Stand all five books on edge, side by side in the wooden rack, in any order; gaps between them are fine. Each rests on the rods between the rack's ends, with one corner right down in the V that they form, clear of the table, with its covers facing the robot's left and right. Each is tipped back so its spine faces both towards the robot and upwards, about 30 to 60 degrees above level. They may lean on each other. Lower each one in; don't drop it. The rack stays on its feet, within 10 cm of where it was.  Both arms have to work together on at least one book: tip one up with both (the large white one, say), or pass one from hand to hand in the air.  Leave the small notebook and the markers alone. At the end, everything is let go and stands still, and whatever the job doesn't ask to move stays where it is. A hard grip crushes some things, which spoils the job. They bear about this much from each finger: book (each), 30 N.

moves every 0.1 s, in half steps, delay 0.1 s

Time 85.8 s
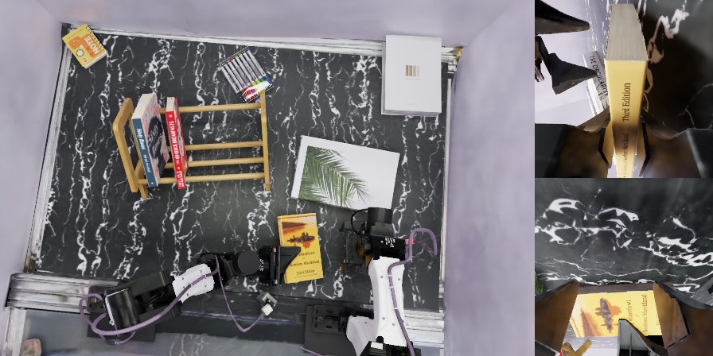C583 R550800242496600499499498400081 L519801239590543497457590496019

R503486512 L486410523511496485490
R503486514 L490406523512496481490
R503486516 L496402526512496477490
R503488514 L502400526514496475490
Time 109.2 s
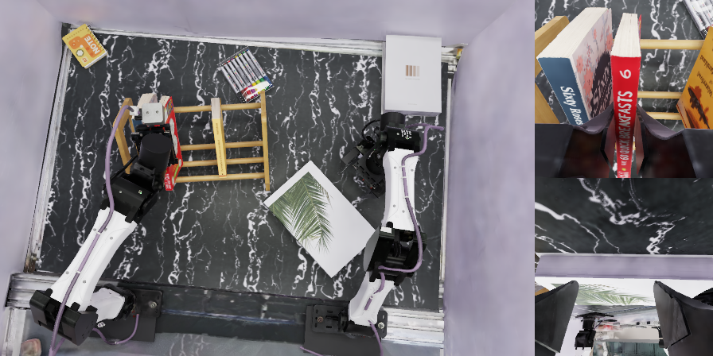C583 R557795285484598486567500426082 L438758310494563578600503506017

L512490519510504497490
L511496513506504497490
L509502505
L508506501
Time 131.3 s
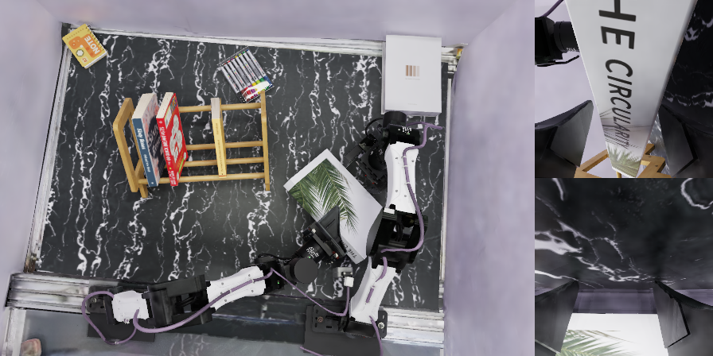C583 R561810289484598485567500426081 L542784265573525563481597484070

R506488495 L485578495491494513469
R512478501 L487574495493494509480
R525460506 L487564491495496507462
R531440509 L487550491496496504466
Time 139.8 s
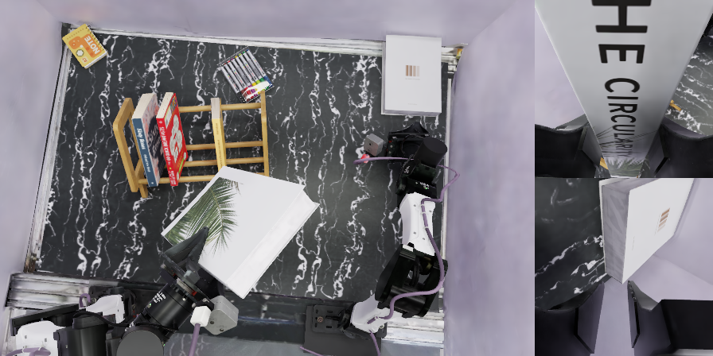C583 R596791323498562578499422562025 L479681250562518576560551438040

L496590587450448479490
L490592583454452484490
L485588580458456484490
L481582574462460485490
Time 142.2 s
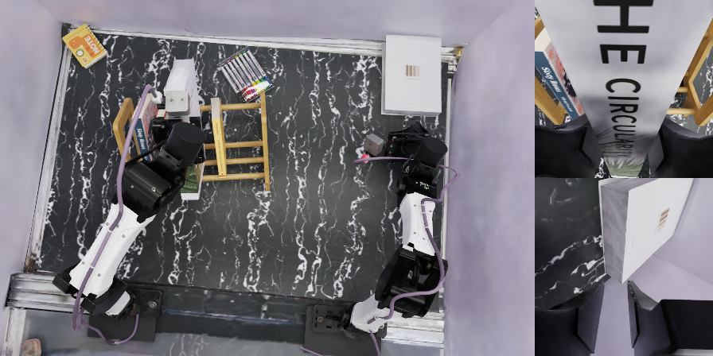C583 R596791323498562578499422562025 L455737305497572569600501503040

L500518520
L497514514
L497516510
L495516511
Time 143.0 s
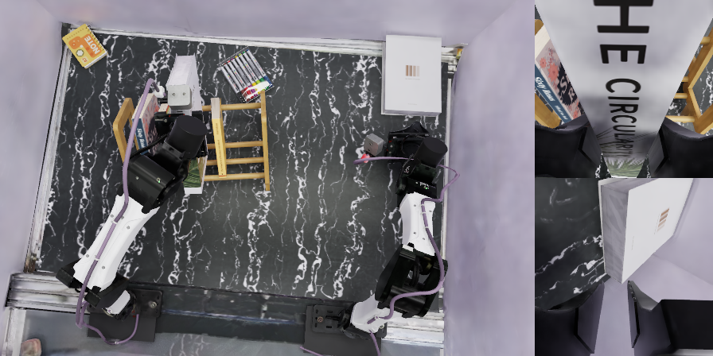C583 R596791323498562578499422562025 L456740308497573569600500504040

L498496498
L498496498
L498496498
L498496498
L498496498
L498496498
L498496498
L498496498
L496504498
L496514498498500500490
L494530499
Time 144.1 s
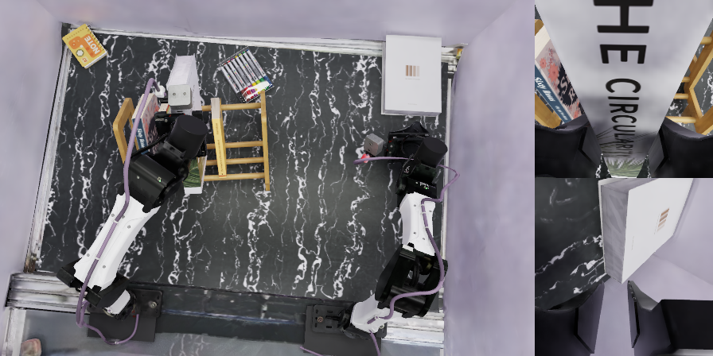C583 R596791323498562578499422562025 L456741308496573568600501504040

L494534499498500498490
L496532500
L498518502505500491490
L502500504509500489490
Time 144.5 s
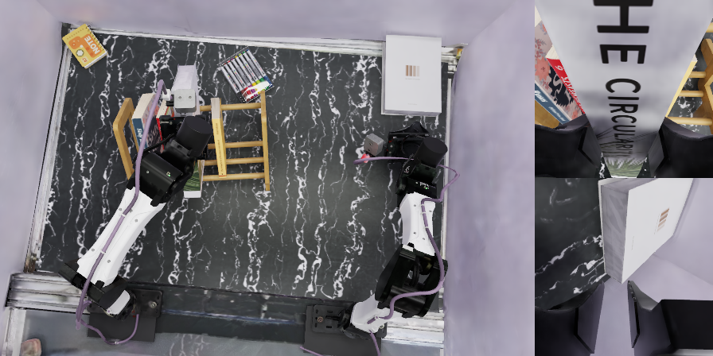C583 R596791323498562578499422562025 L454751307493577564600506505040

L502492504509502489490
L504496502507502491490
L504500502505502491490
L504502500505502491490
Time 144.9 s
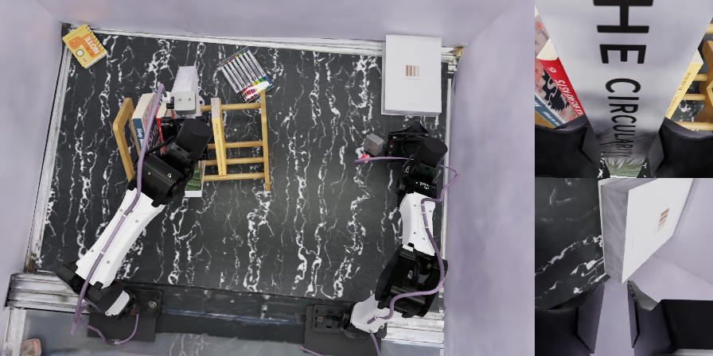C583 R596791323498562578499422562025 L454754308493575566600504505040

L502504498503502492490
L502504496501502494490
L501502494501502494490
L501504492
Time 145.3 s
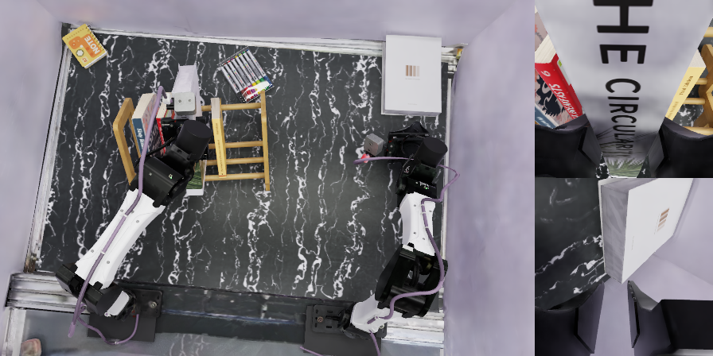C583 R596791323498562578499422562025 L454755309494574567600503505040

L501502492
L501502492
L503502494
L503502494
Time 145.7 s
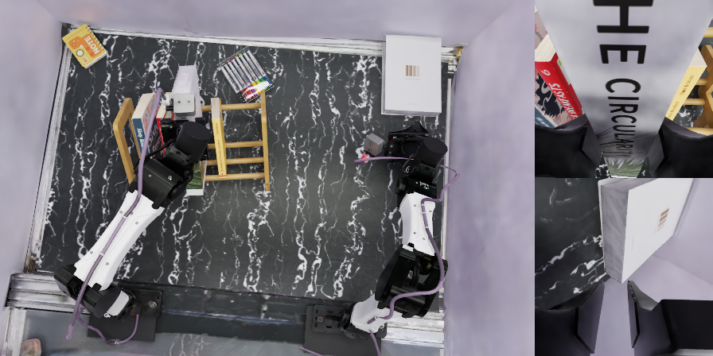C583 R596791323498562578499422562025 L454756309495573568600503505040

L503500494
L501502494
L503500494
L503500494
L503500494
L501500494
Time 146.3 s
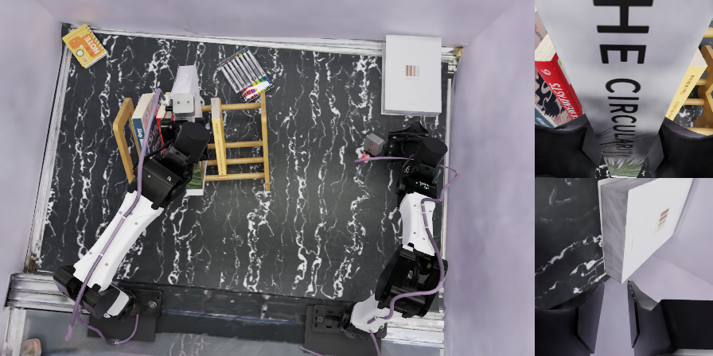C583 R596791323498562578499422562025 L454756309495573568600502505040

L501500494
L501500494
L503500494
L504500496
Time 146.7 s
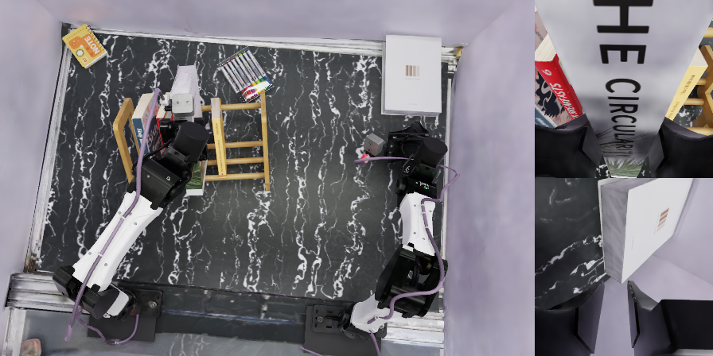C583 R596791323498562578499422562025 L454756309496573568600501505040

L502500496
L500502496
R502506500 L500502496
R504514502 L500502496
R507528505 L500504496
R509546509 L500506498
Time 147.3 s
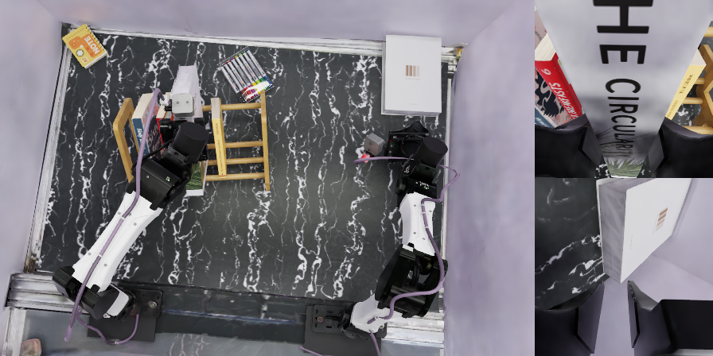C583 R596790324498561579499421561025 L454755309496573568600501505040

R509562509 L498508498498500500514
R507568509 L498508498498500500513
R505558510 L498508498498500502521
R505546512 L498502502500498502510
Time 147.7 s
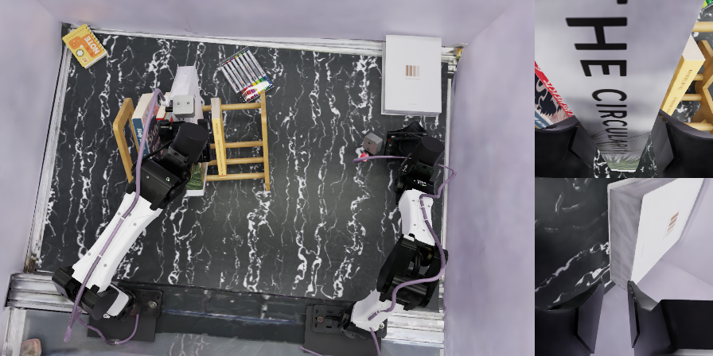C583 R597797325498562579499421562025 L455756307498575566600500503052

R505538512 L496492500502496504507
R503536514 L495484494
R501532512 L496466478
R501530508 L495448468506496501500
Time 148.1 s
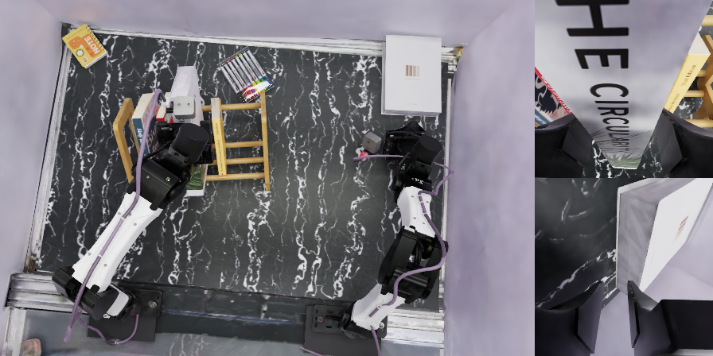C583 R598802327498561579499421561025 L454757306497576565600501503061

R500526504 L499442470508496499500
R500522502 L498434474510494499500
R500520500 L496440480510492499500
R500520500 L495452484508492501500
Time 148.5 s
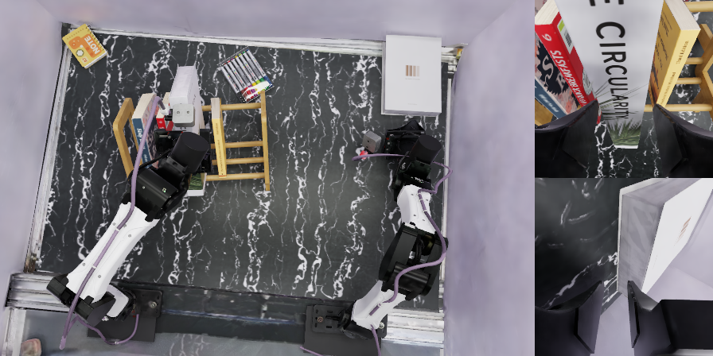C583 R598803328498561579499421561025 L455752300499576565600501501061

R500522498 L495460484506492501500
R498522498 L495462488506492501500
R498522498 L495462492508492499500
R500514498 L495464494508492499500
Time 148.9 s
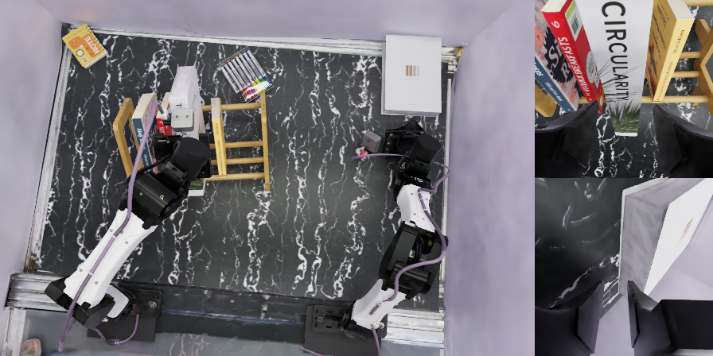C583 R598804328498561579499421561025 L455748297498577564600501501061

R502504500 L495466494510492499500
L496464496510492499500
L498464498510492499500
L496468502510494499500
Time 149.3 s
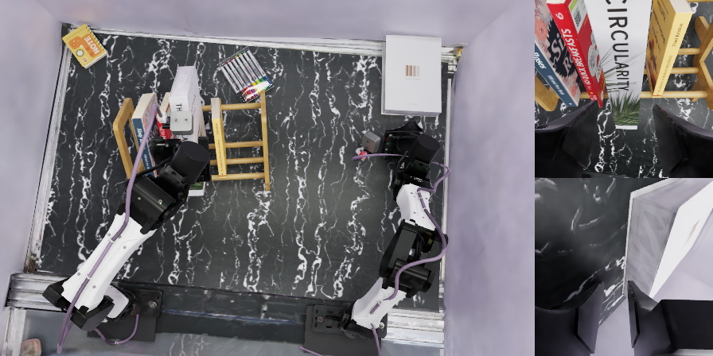C583 R598806328498562578499422562025 L455747295498577564600501502061

L497472506510494499500
L497478508508494501500
L497480508508494501500
L497480508508494501500
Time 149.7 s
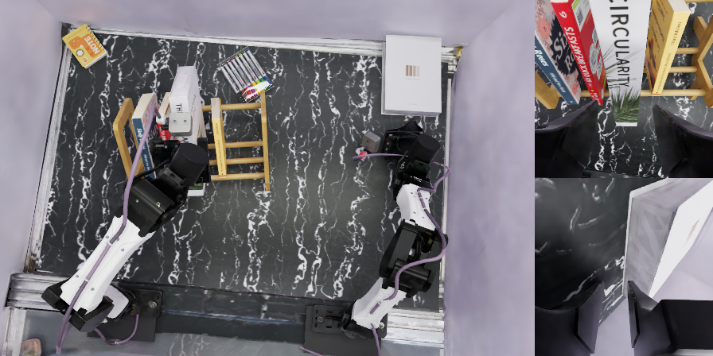C583 R598806328498562578499421562025 L455745294498577564600501502061

L499480510508494499500
L499484510508494499500
L499490508506496499500
L500500504
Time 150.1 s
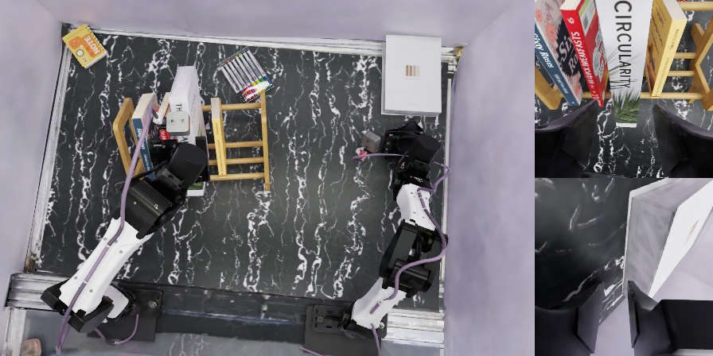C583 R598806328498562579499421562025 L454743295497575567600501504061

L502502504
L502502504
L502502504
L502502504
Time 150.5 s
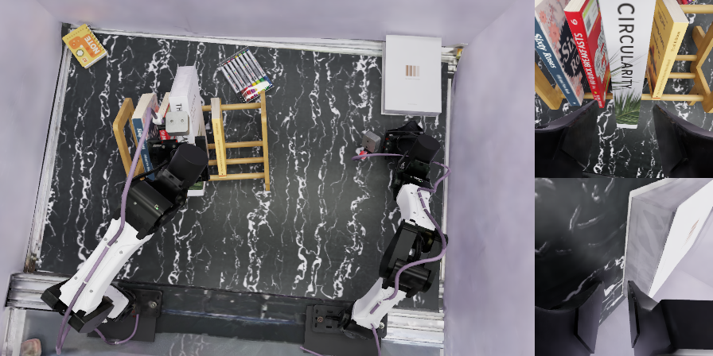C583 R598806328498562579499421562025 L454742295496574567600501505061

L502502502
L502502502
L502504502
L502502502
L502502502
L502504502
L500504500
R498498498 L500504500
R498496498 L500504500
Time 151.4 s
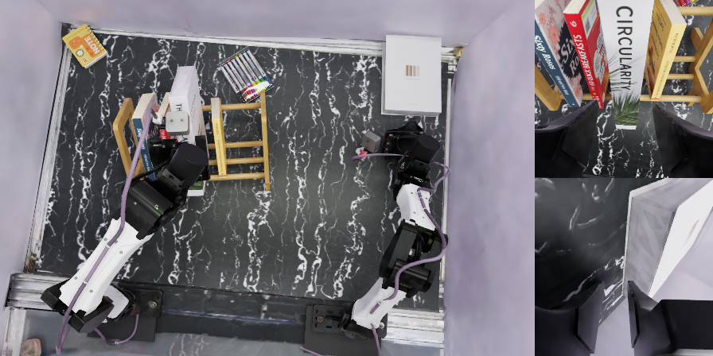C583 R598806328498562579499421562025 L455742296496574568600501505061

R500490500 L500504500
R500484500 L500504498
R500482504 L500504498
R501482508 L500504498
R501484514 L500504500
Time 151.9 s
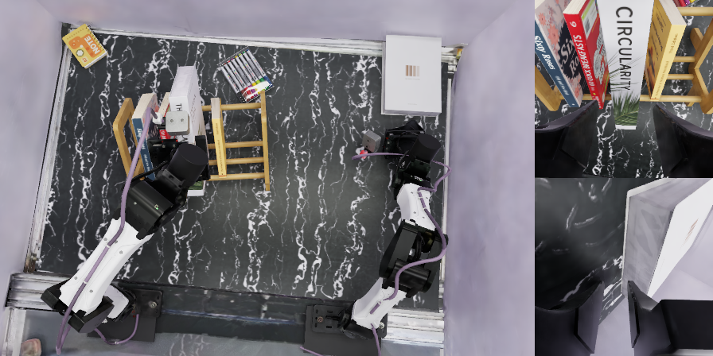C583 R598805329498562579499421562025 L455742296496573568600501505061

R502488518 L500506498
R500498520 L500504498
R496510518 L500504498
R495522515494500503500
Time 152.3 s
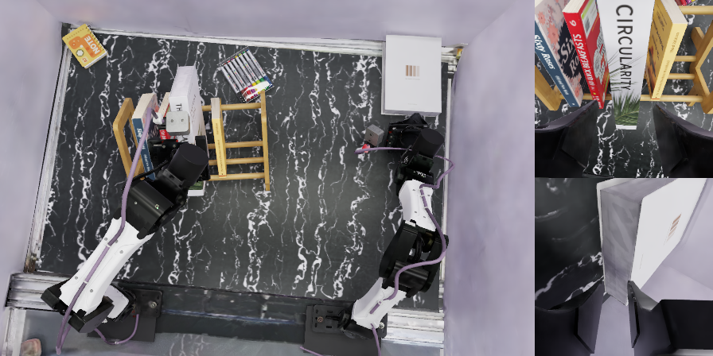C583 R599800333499559581498419559025 L454743295496574567600501505061

R495530511492500503500
R497528506492500503500
R499522508492500503500
R497520510494500503500
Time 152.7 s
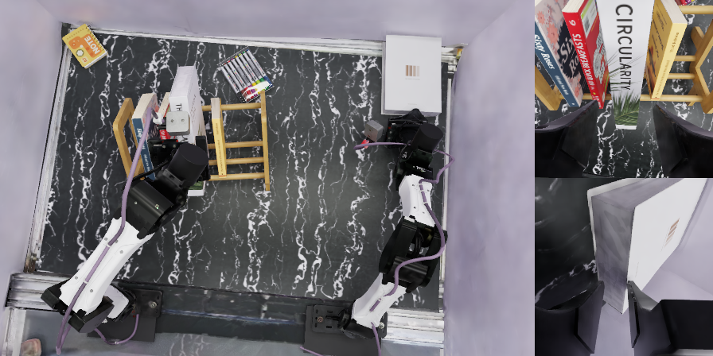C583 R599801335499560580498420560025 L455743295496574567600501505061

R497520508494500503500
R494522505494500503500
R494524501492500503500
R496522498494500501500
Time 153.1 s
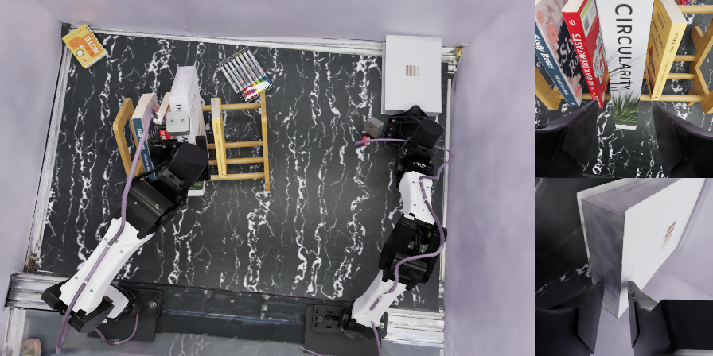C583 R599801337499560580499420560025 L455743295496574567600501504061

R498520498
R498520496
R498520496
R496520496
R496518496
R498518496
R496518496
R495518494
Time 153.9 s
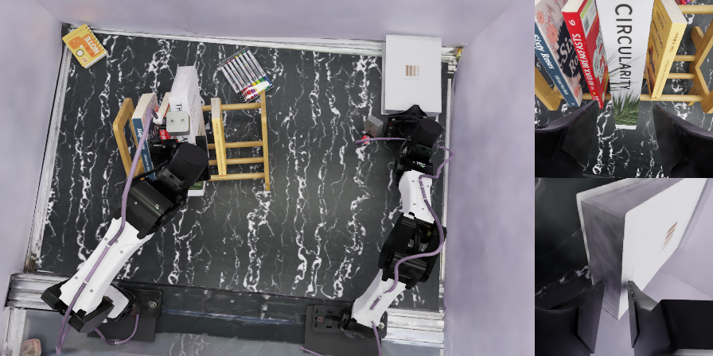C583 R599801338499560580499420560025 L455743295496574567600501504061

R495518494
R497518494
R497516494
R495516494
R497516494
R497516494
R497516494
R497516494
R497516494
R497514494
R497516494
R497514488
R497512484
R495510472
R494512462
R494512456494500503500
R494514452490500505500
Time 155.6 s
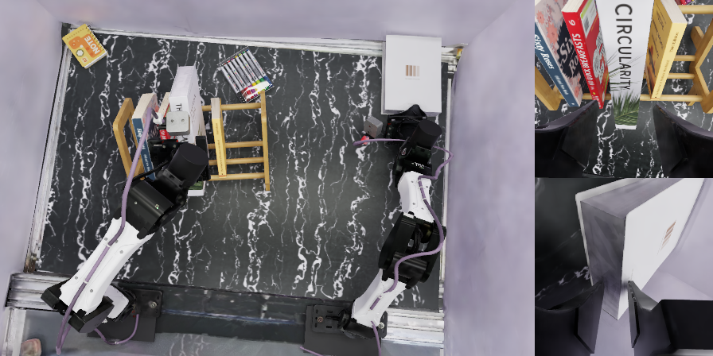C583 R599801338500558582497418558025 L455743295496574567600501504061

R491514451488500505500
R491516449489500507500
R489520449487500507500
R492520453487500507500
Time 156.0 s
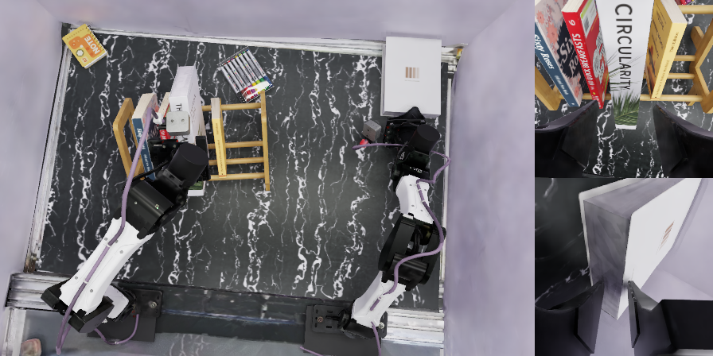C583 R599801336500556583495417556025 L455743295496574567600501504061

R492524455485500509500
R494524456485500509500
R494524456485500509500
R494524458485500509500
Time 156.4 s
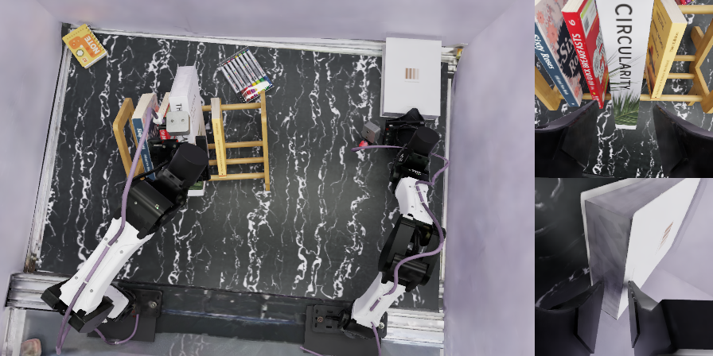C583 R599801336500555583495417555025 L455743295496574567600501504061

R494524458485500509500
R494524458483500510500
R494524458483500510500
R494524460483500510500
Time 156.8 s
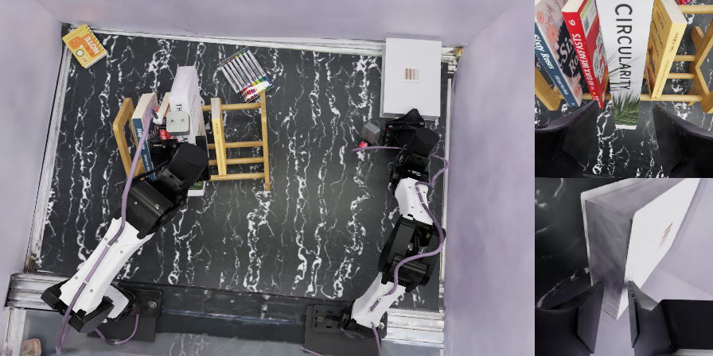C583 R598801335500555583495417555026 L455743295496574567600501504061

R495524468485502509500
R498522476487502507500
R498522484490502505500
R499522486490504505500
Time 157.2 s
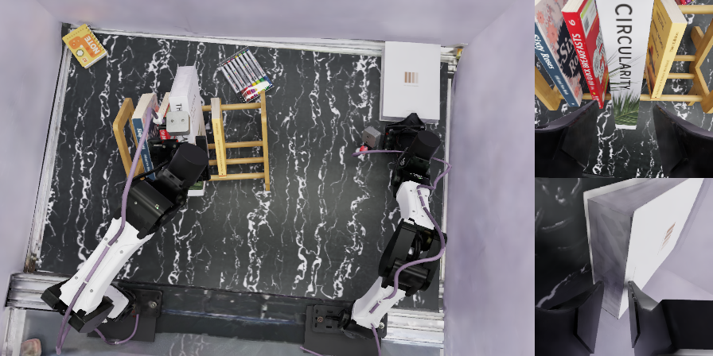C583 R598801332498558582496418557026 L455743295496574567600501504061

R499522488490504505500
R499522488492504505500
R499522488492502505500
R499520490492502503500
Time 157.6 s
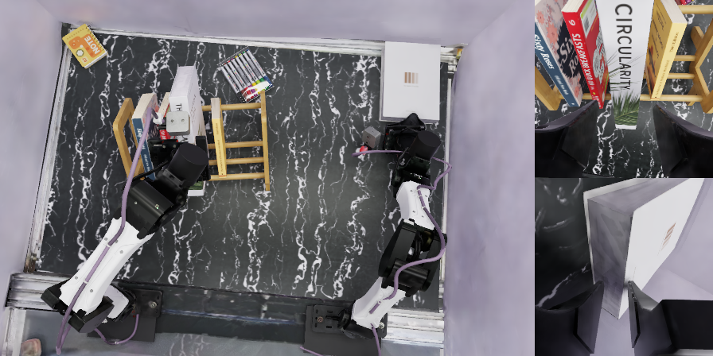C583 R598801332498558581496419558026 L455743295496574567600501504061

R499520490492502503500
R499520490492502503500
R499520490492502503500
R499520490492502503500
R499520490492502503500
R499520490492502503500
R499520490492502503500
R499520490492502503500
R499520490492502503500
R499520492492502503500
R499520494492502503500
R500520500492502503500
R501518508494502503500
R501518514494502503500
R502518520
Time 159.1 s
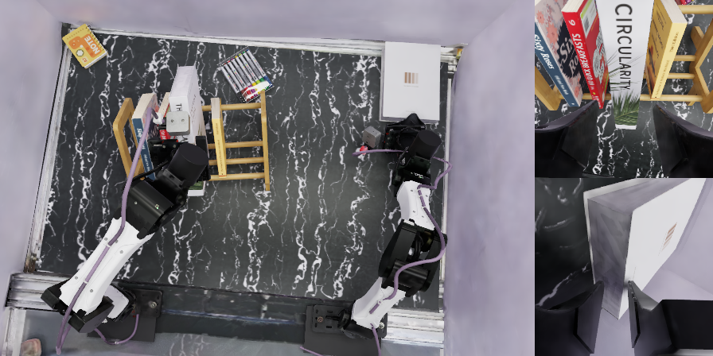C583 R598801332498559581497419559026 L455743295496574567600501504061

R502518526
R503516532
R503518532
R501518534
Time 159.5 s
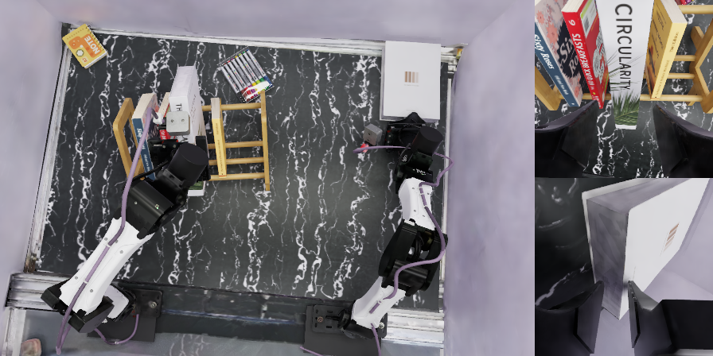C583 R598801333497561579499421561026 L455743295496574567600501504061

R499518536
R499516536
R499518534
R499518528
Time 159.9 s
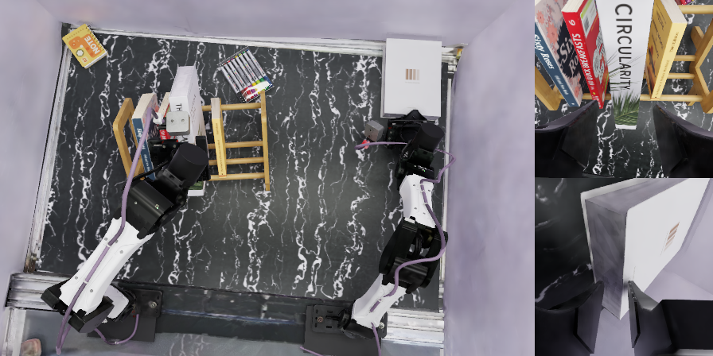C583 R599801335497562579500421562026 L455743295496574567600501504061

R498516526503500494500
R500518524503500494500
R500516524504500496500
R500516524504500496500
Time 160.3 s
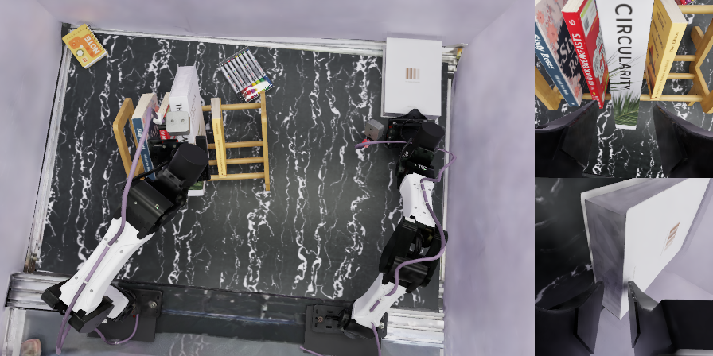C583 R599801335497562579501421562026 L455743295496574567600501504061

R498516524504500496500
R498518524504500496500
R498516524504500496500
R500516524506500495500
R500518524506500495500
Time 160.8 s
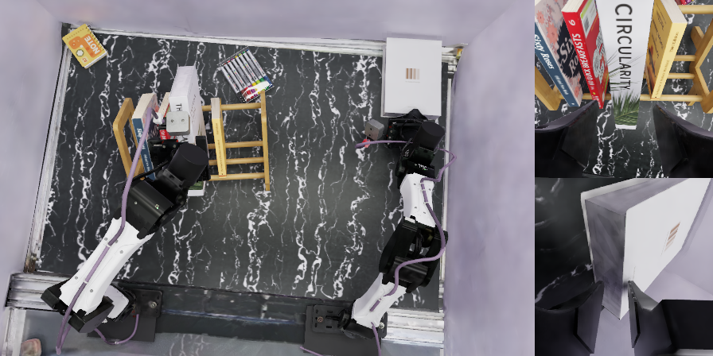C583 R599801335497562578501422562026 L455743295496574567600501504061

R498518524506500495500
R498516524505498493500
R498516524505500493500
R500518524505500493500
R498512522505500493500
R500508518506500495500
R501498510506500495500
R500490500506500495500
R495486488505498493500
R492482477503498494500
R493484469503498494500
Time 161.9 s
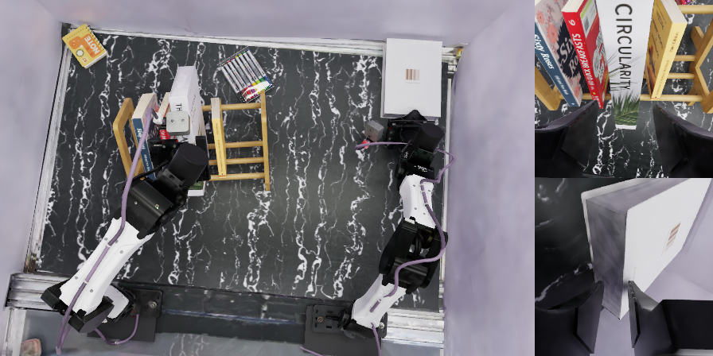C583 R598801333497562578500422562026 L455743295496574567600501504061

R495486472506498495500
R500486484508500495500
R501492494508500495500
R504498500508500495500
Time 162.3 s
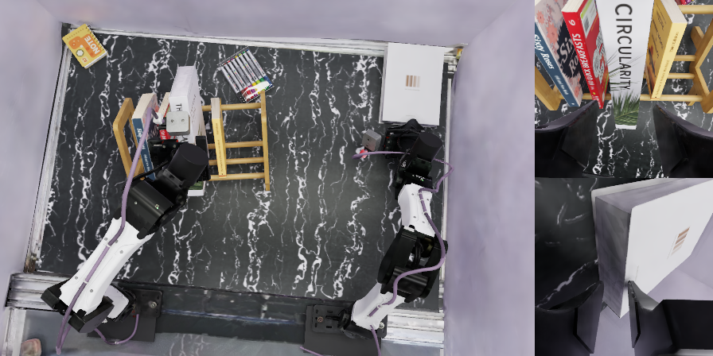C583 R597801327497563577500423563026 L455743295496574567600501504061

R504500504508500495500
R505504506506500495500
R503510508506500495500
R505516508
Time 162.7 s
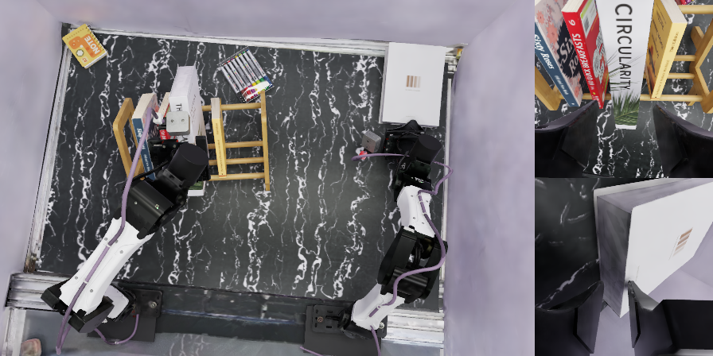C583 R597801327498562578500422562026 L455743295496574567600501504061

R505518508
R505522508
R505522508
R505522508
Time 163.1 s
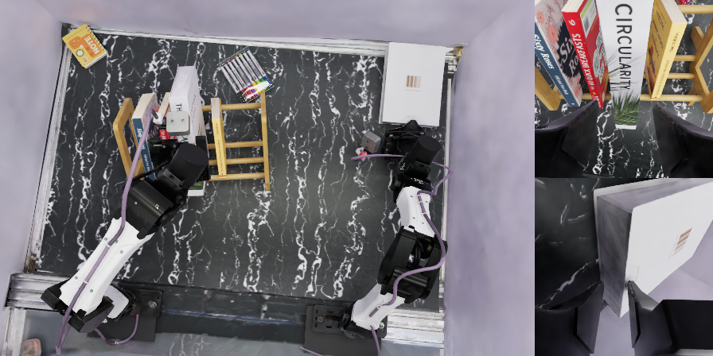C583 R597801327498561579499421561026 L455743295496574567600501504061

R505520508
R505522508
R505520506
R502518502
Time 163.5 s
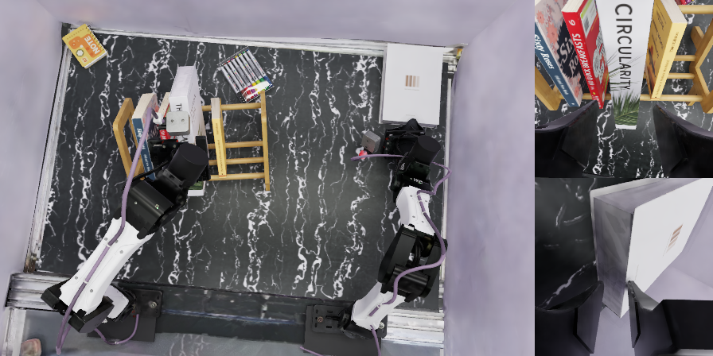C583 R597801328498559581499419559026 L455743295496574567600501504061

R502518498
R502518496
R502518496
R502518496
R502518498
R502518496
R502518498
R502518498
R502518496
R502510498
R502502498
R500484498
R500464498
R500456496
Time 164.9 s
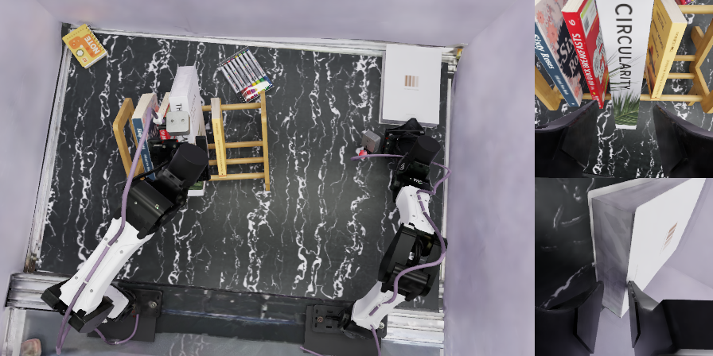C583 R597801328498559581499419559026 L455743295496574567600501504061

R499446494
R497450486
R494452480502504498500
R494454476506504495500
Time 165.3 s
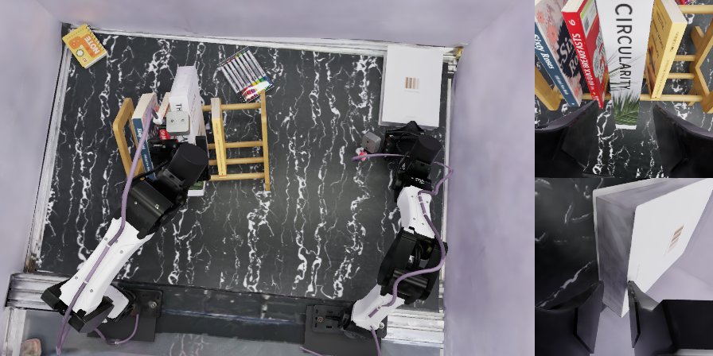C583 R596801326497563577500423563026 L455743295496574567600501504061

R492458475510504495500
R495464486512502495500
R498470500513502493500
R501476514513500493500
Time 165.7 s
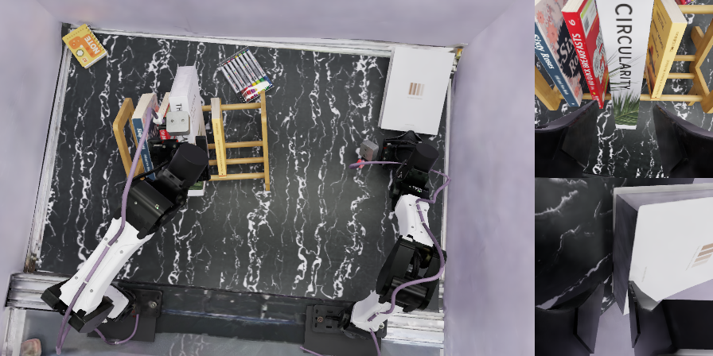C583 R595802319499565576502424565026 L455743295496574567600501504061

R502482516514500495500
R502486518512500495500
R502490518512500495500
R502496518510500495500
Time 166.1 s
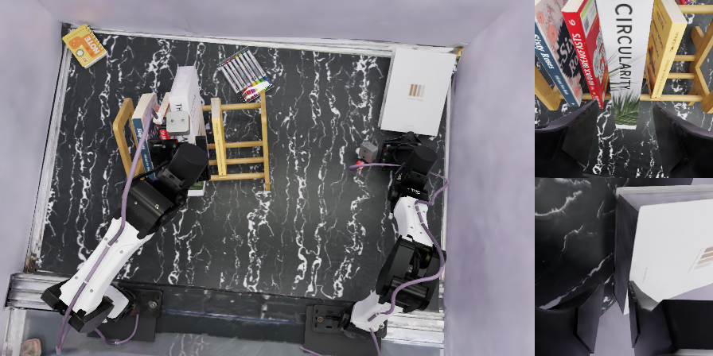C583 R595802319500564577502423564026 L455743295496574567600501504061

R502502518510500495500
R502504518508500495500
R500508516508500497500
R499512512
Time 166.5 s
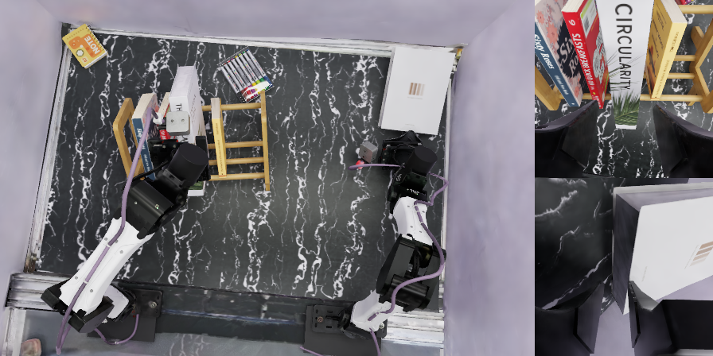C583 R595802320500562579501421562026 L455743295496574567600501504061

R499512510
R499514508
R496514504
R496514504
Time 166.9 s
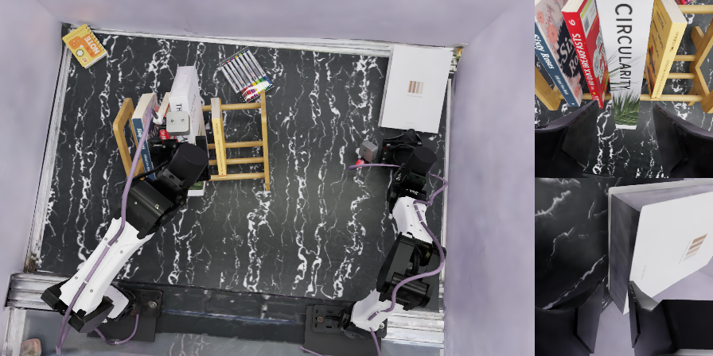C583 R596802321501560580500420560026 L455743295496574567600501504061

R496514502
R496514502
R496514502
R496514502
R496514502
R496514502
R496514502
R496514502
R496514502
R496514504
R496514504
R497514508
R497512510
